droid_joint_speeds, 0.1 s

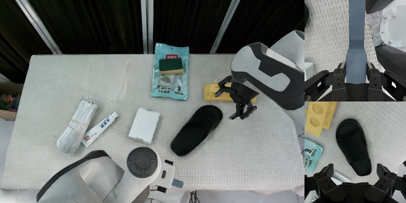R joints 6 8 -11 -128 21 122 -3, 489 -237 175, -17 30 -94, -87 -49 0, 85. L joints -14 -4 -29 -168 -6 165 22, 252 32 67, 0 0 -100, -97 23 0, 36. Camera 195 16 882, 38 1 -92, 6 -100 2

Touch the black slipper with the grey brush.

[0.00, 0.02, 0.00, 0.02, 0.01, -0.01, -0.01, 0.00, 0.13, 0.30, 0.07, 0.01, 0.65, 0.25, -0.44, 1.00]
